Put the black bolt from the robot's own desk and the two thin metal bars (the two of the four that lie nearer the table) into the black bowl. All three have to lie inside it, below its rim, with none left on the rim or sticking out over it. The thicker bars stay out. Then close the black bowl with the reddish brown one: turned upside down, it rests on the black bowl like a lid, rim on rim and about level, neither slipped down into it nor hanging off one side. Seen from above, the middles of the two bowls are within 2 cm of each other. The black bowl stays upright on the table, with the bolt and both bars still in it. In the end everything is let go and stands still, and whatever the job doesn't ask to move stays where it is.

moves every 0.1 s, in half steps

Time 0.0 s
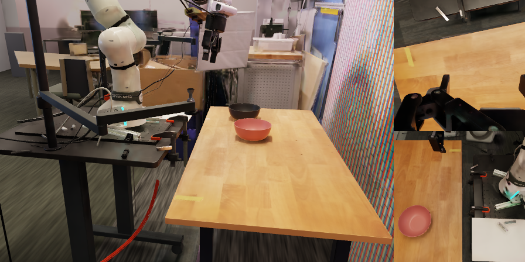C521 R508554569482597481532524592082e407456602

R478544474507480508490
R457588447514462520490
R436626423520446525481
R427648411522440529490
R420652414523440527489
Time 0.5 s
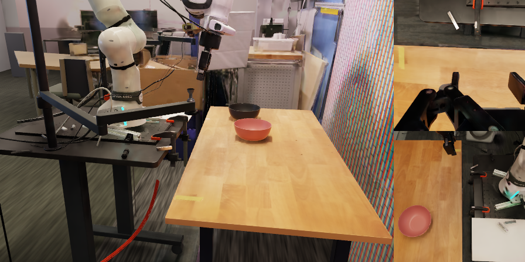C521 R500568561475596484509518598061e411454599

R419652421524440526500
R414650429525442524500
R411648434526444522500
R412646440525450521500
R416644446523454520500
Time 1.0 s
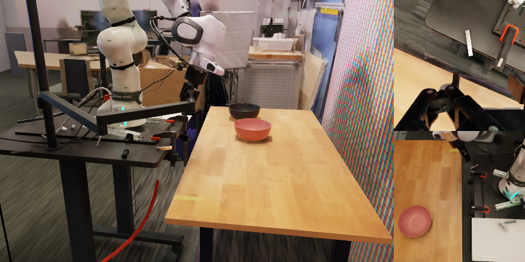C521 R482598547463592489470500595059e429453589

R427638458515468514500
R438634467510480506500
R459594479505490503500
R478556487504494500500
R494524490
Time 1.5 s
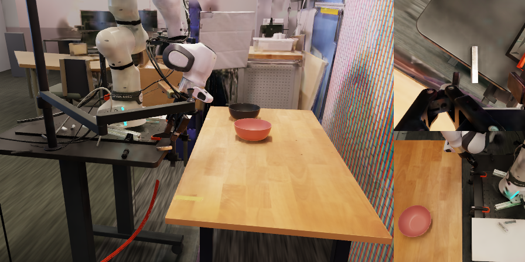C521 R472618544459591491460492591059e447457579

R507504488
R508496486
R508496486
R504496489
R501496491
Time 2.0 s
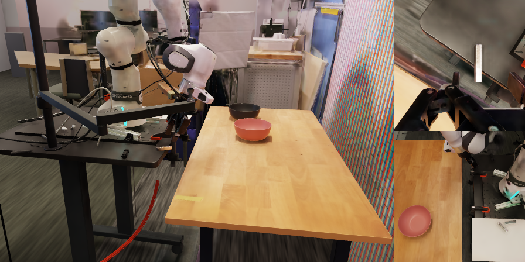C521 R473618543460591490459492591059e448457579

R500498496
hold
hold
hold
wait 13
R489506503499502502484
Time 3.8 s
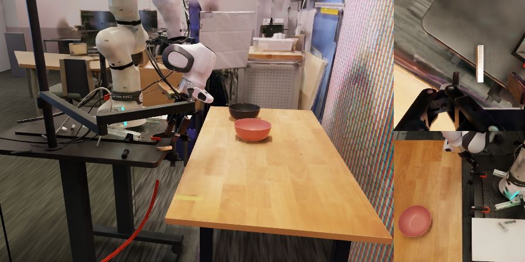C521 R473618542461591490459493591059e447457579

R483512502499502502484
R479526500499502502477
R477540496498504499487
R478548494498506499482
R479552492500506500489
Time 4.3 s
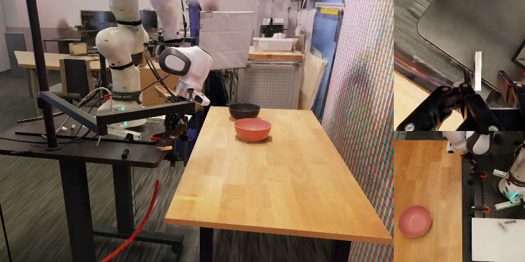C521 R470620542461591489458493591034e449457577

R485546494500506500488
R492536493500504500495
R497526494
R502518492
R503514490
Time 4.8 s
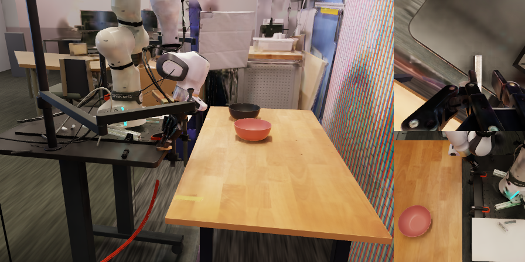C521 R467625543460591490458492590021e453459574

R503512490497506501500
R503512490497506501478
R503512490497504501478
R503510490497502501481
R501508494500502500491
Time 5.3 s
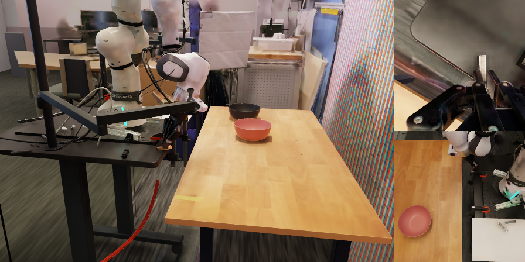C521 R467625542460591489460493591008e454460574

R502506497500502500492
R501506498500500500492
R500506500
R500506500
R500506500
R500506500
R500494500
R500482500
R511442504
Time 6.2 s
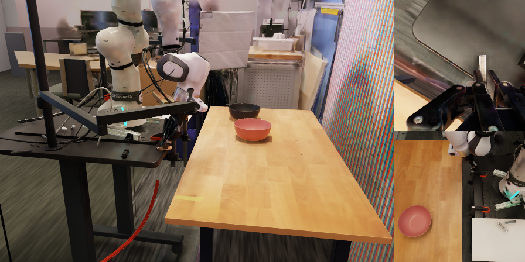C521 R468625541461591489460494592008e453460574

R525402508
R542380531
R555374557502500501492
R567400604502502501492
R572432639502502501492
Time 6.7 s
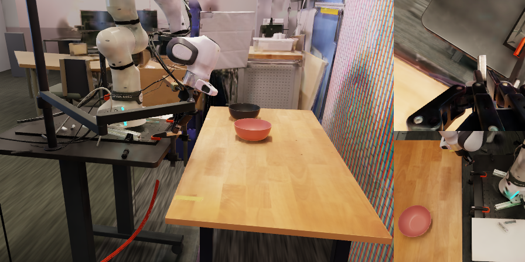C521 R478611547461592489463495593008e442455583

R575458662501504503492
R575474669500508504492
R578480668500510504492
R580484665501510505492
R580486665500510507492
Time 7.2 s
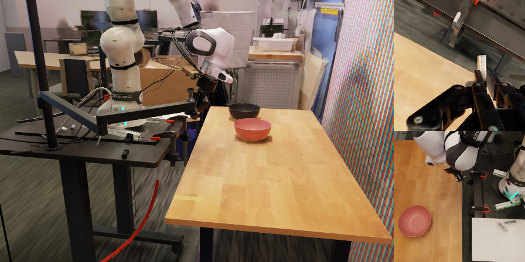C521 R496607576464593490467497594008e444455591

R580490665502510508492
R582492666501510510492
R581494667501512510492
R581496667501512510492
R580498669501512510492
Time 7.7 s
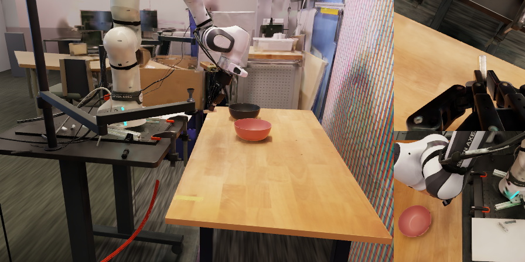C521 R513607604464593491473499596008e456459596

R579500671501512510492
R578500672501510510492
R580502673501510510492
R579502675502510513492
R579504675502510513492
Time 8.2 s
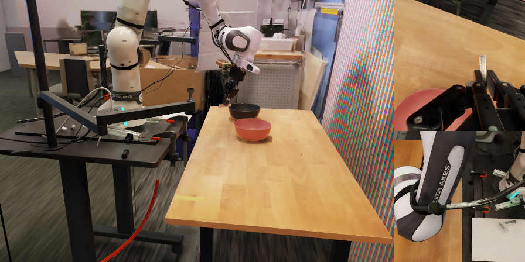C521 R531609633465593492479500598008e472468602

R579504675502510513492
R578506677500510512492
R579504678500510512492
R579504678500510512492
R581502679500510512492
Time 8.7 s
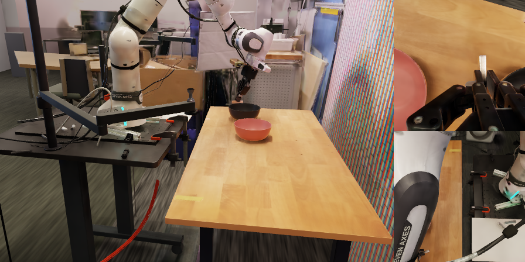C521 R548612661464593495487500599008e487484612

R582502677500508512492
R581502675499508509492
R555500632499504509492
R529496586499500509492
R508490546499498509492
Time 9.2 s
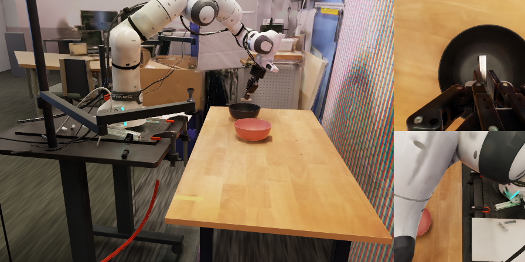C521 R561615684462592497492500600008e495505623

R497480526500498507492
R489472519500496507492
R482468519499496506492
R479472520499496506492
R481482517500496504492
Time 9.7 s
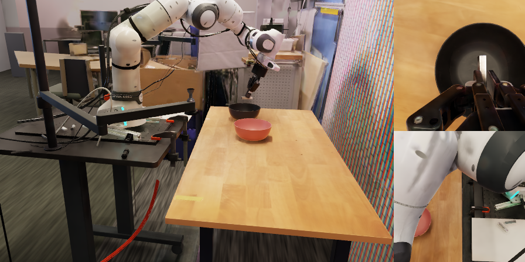C521 R562613686461592496491501600008e496508625

R485494510
R490500501
R495502497
R496502495
R498502496
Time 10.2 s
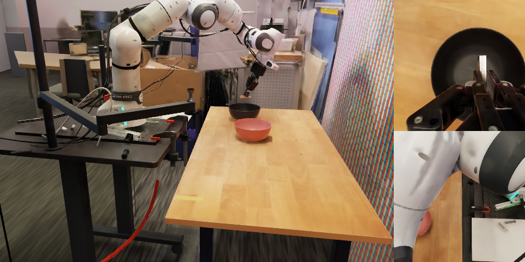C521 R561612687460591495490501600008e496508626

R498502496
R498502496
R497502498
hold
hold
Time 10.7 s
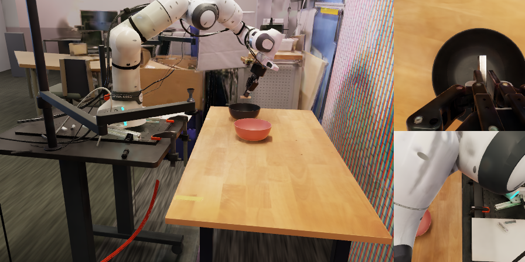C521 R560613687459591496491501600008e496508625

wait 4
R497522512
R495548525
R498576524
R501598522
R505610515
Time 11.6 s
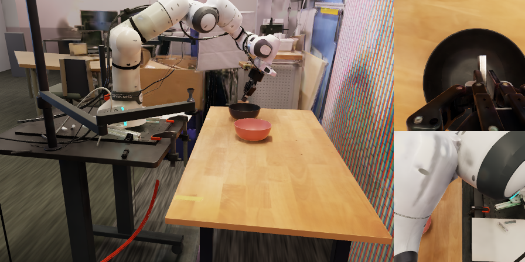C521 R558621688458591496490500600008e497512627

R513612510
R519596507
R524580507
R525562508501498494492
R527550509500498493492
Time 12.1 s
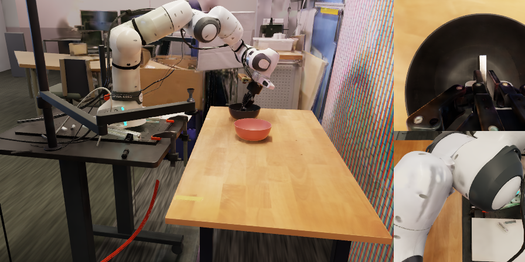C521 R556636689457590497492499600008e498521628

R525534508500496493492
R524522507499496495492
R524516507499496495514
R523512504499496495510
R520512502499496495510
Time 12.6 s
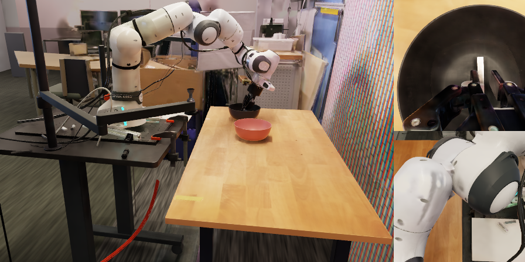C521 R557638689457590498492499600016e498524628

R518512501498496496500
R516512500498496496500
R513508501
R507502500
R504496498
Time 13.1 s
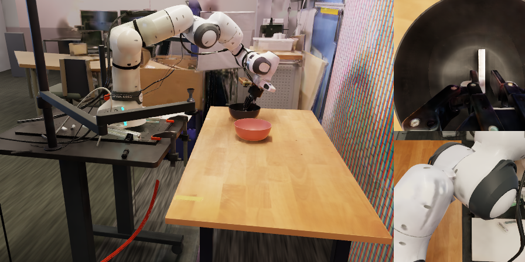C521 R559641690459591496490500600018e498527630

R502492497
R499492497
R498496496
R497456498
R497414498
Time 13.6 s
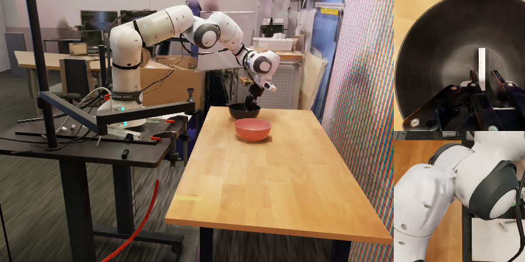C521 R560639690459591496490500600018e498526629

R489382487500502500500
R479364476500506500500
R447388437499516502507
R436426435498518503507
R409452406499528502505
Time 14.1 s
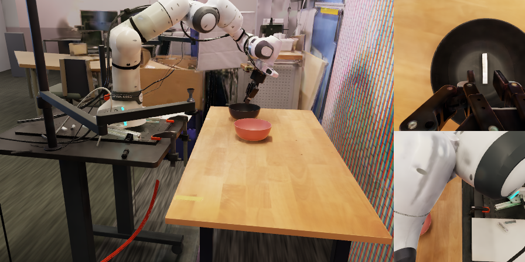C521 R560621684460592496493501600025e496509624

R392470384500536500506
R373472361499542497506
R358468343499546497510
R339466332497546498506
R322474325494546499512
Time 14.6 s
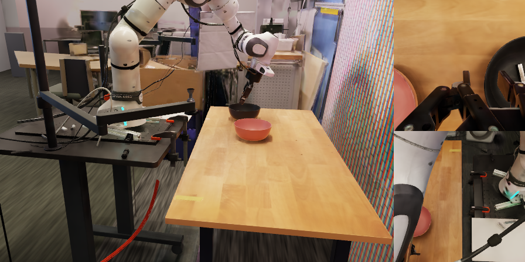C521 R552616665463593505513500599036e490488612

R316480326494546499506
R325478331494548494512
R345470336493548492506
R358464339494548490512
R366462341495546488507
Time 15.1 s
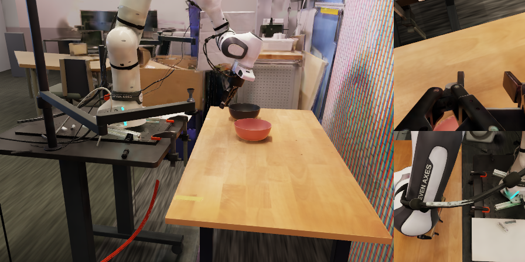C521 R526613632463592513541504591052e471467600

R367464342496546486511
R368468345495544485505
R367472346495544488508
R368474349495542488500
R369478352498542492500
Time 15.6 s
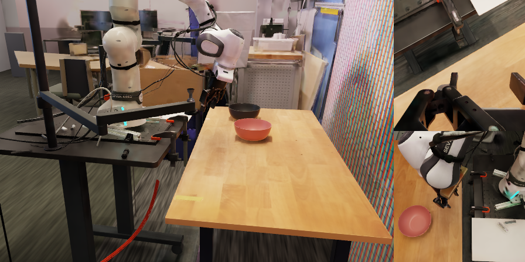C521 R506609603469593520563505577064e450457593

R369480355500542493500
R372484358500542493500
R370488362499540495500
R369490364499540497500
R367492367498538499500
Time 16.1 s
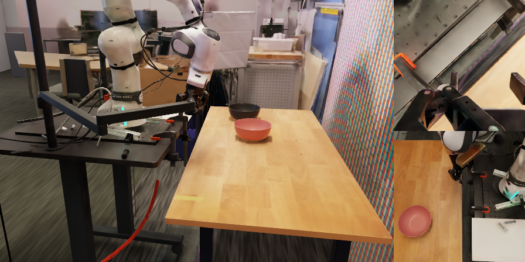C521 R486606575475593527581504559064e434453589

R367490370500538500500
R369490375502538501500
R374490378502538501500
R377492382502538501500
R382492381502538501500
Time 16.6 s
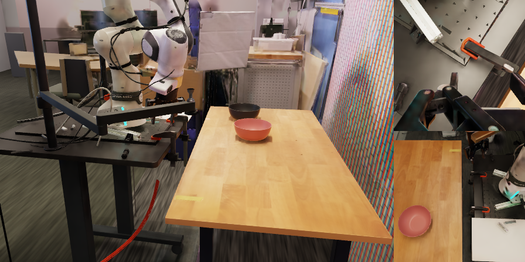C521 R463605548481592533593505538064e427453585

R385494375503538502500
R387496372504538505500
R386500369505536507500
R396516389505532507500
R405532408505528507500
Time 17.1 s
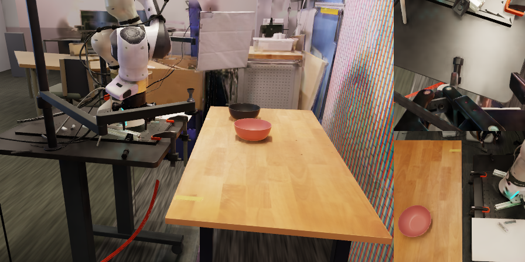C521 R445603525489592537599505516064e427454578

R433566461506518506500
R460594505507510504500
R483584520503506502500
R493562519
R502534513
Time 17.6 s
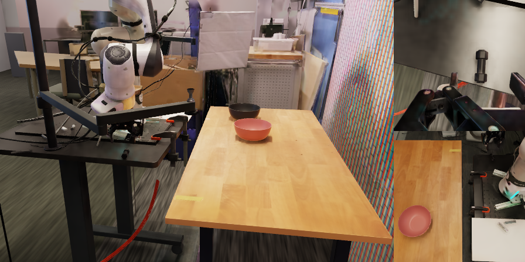C521 R435613521489590542599508509064e437458565

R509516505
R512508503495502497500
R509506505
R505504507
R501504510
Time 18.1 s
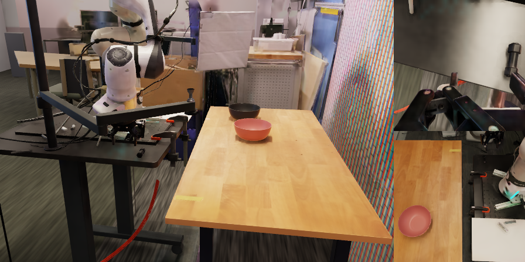C521 R436615521489591540599508509064e438459564

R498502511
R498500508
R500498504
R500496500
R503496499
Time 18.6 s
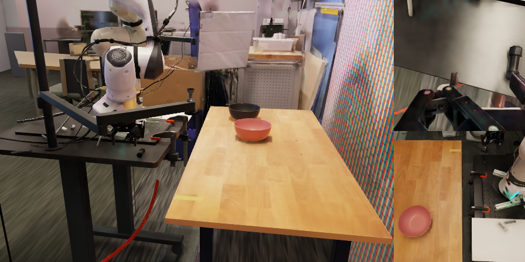C521 R436616522489591540599508509064e438459564

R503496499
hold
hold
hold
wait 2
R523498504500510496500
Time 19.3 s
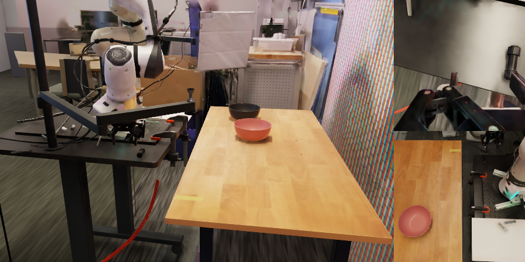C521 R436615522490591540599507509064e437458564

R546496508501518491500
R566494510500526488500
R575494511500528488500
R554510515501522491494
R532526521500512496494
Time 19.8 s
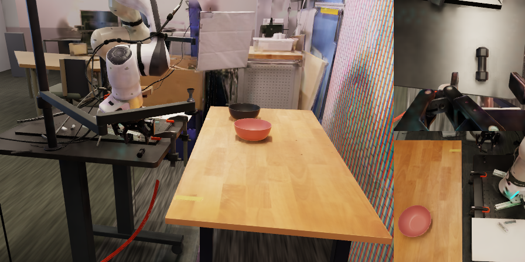C521 R447615523502591540600501495062e437458565

R512544523500506500485
R502556524501502503490
R498560520501498503484
R495560516502496501492
R495548509502496501490
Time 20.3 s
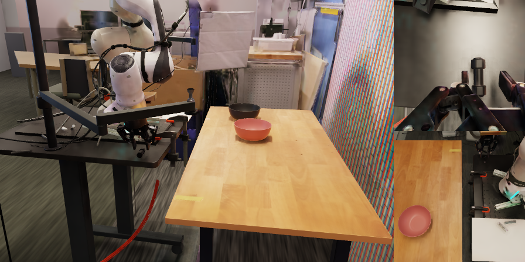C521 R449621528504591540600500491039e441460562

R493538505
R492526498
R494518494
R495514493
R498512492
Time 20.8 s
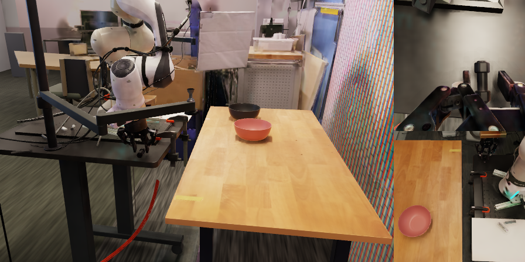C521 R449625529503591541600500491036e444462560

R498512492500496500463
R497510494500498500463
R500510493500498500466
R500506493500500500476
R501504494499500502484
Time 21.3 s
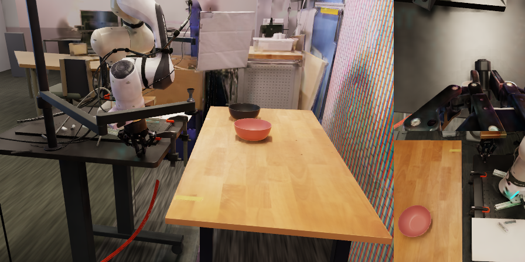C521 R448625529504591541600500492016e444462559

R500504496499500502484
R500504496499500502484
R500504496
R500504496
R500504496
R500504496
R500492496
R501480494
R499440481
R499400469
R513378486500496500485
R526370511499494497486
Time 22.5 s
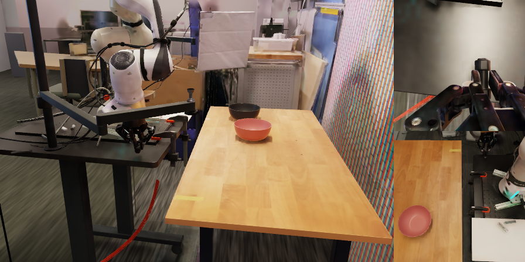C521 R448617524501592540600501495014e439459564

R556398567499482495486
R576430616498472496490
R591458657497462498490
R597474675495458497490
R596482674492456498490
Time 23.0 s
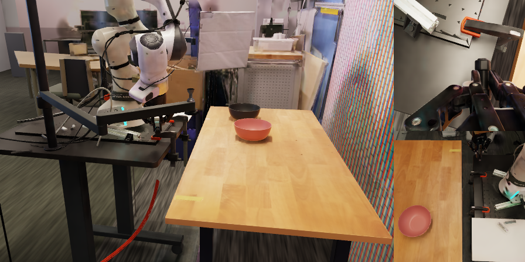C521 R464608542495592538599498517014e430454581

R592484664489458496490
R592486660488460493490
R591486657488460493490
R590486656491460492490
R589488653490460494490
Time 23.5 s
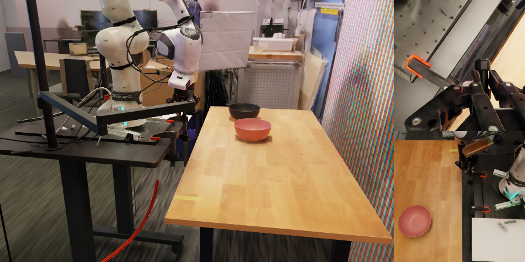C521 R484606571488595530589497545014e428453591

R588490651490460494490
R590492647491460495490
R594494645491460495490
R599500643493460496490
R600506646495458501490
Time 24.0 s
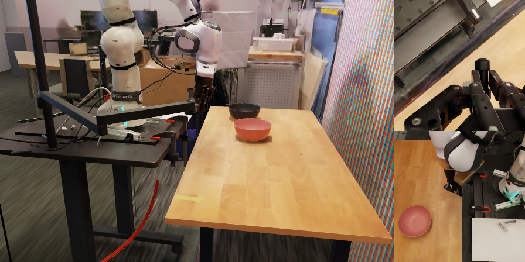C521 R502605599486597520572496570014e434453595

R600512646499458506490
R603516645499458509490
R602518643498456511490
R600520642497456512490
R598520642496456514490
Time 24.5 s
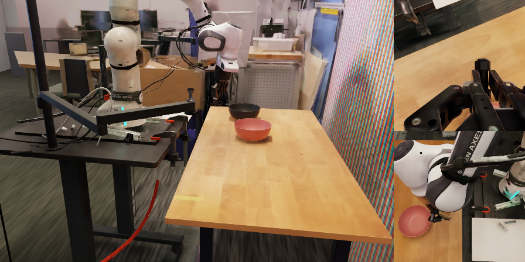C521 R521606628481597515548496588014e453458599

R598518642496456514490
R599518641496456514490
R600518639495456513490
R602518638493456512490
R603518636493456512490
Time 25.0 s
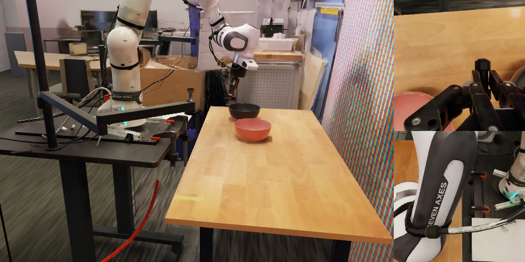C521 R538608656473596509519496598014e474470605

R606518636491456511490
R609518635491456511490
R611518636491454508490
R583516592491466508490
R555514548490480506490
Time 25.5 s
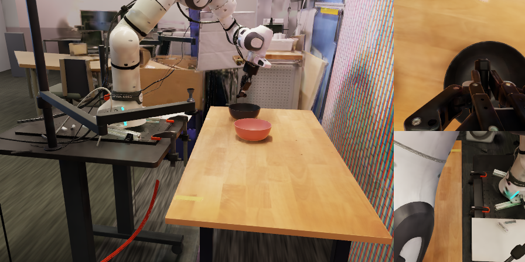C521 R554611682468595502494496600014e490490616

R533508507491490504490
R520498486490494501490
R511488481490494501490
R505484480490494501490
R500486484490496501490
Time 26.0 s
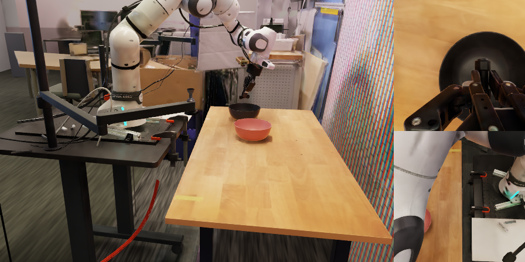C521 R558612682467594500491497600014e493496618

R499494490493498500490
R496500495
R497504498
R497504498
hold
